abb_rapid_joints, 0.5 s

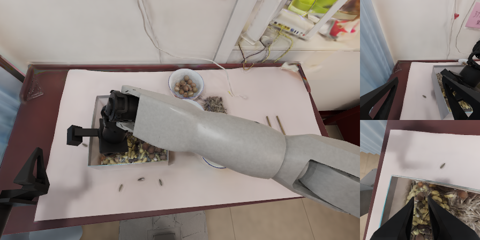R joints -45 -20 78 89 -7 -45 58, 419 168 83, -25 43 -87, 96 22 -16, 28. L joints -43 4 11 -135 9 11 6, 378 295 244, 99 1 -14, 1 -100 0, 89. Camera 298 3 603, 38 -11 -92, -6 -99 10
T_ROB_R: MoveAbsJ [-45.1,-20.1,77.5,88.8,-7.2,-45.2,57.8], vmax, fine, tool0;
T_ROB_R: g_MoveTo 27.5;
T_ROB_L: MoveAbsJ [-43.2,3.5,11.2,-135.0,9.4,10.6,5.7], vmax, fine, tool0;
T_ROB_L: g_MoveTo 89.0;

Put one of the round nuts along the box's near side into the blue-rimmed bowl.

T_ROB_R: MoveAbsJ [-44.4,-19.9,77.8,87.7,-6.9,-44.5,57.0], vmax, fine, tool0;
T_ROB_R: g_MoveTo 27.6;
T_ROB_L: g_MoveTo 88.9;
